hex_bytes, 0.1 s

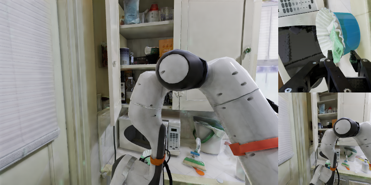R 28 488 696, 36 24 90, -25 96 -16, 33. Camera 561, 0 11 99, 100 0 0

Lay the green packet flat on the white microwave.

7F98028467F680A7FC9B9
